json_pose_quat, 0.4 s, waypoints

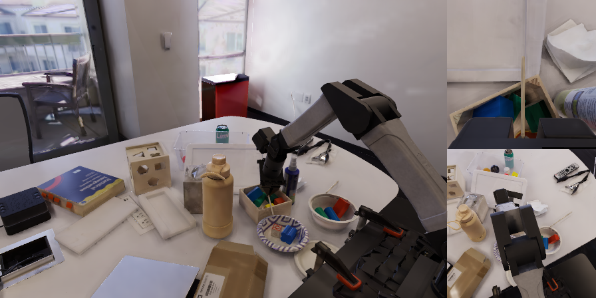R 504 -115 67, 38 -34 -86, -66 -75 0, 2. Camera 35 516 625, 66 -60 -45, -66 -75 2
{"arm": {"position": [0.504, -0.115, 0.067], "rotation": [0.096, 0.902, -0.340, 0.249], "gripper": 0.002}}

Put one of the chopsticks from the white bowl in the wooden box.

{"arm": {"position": [0.508, -0.115, 0.066], "rotation": [0.097, 0.901, -0.336, 0.255], "gripper": 0.000}}
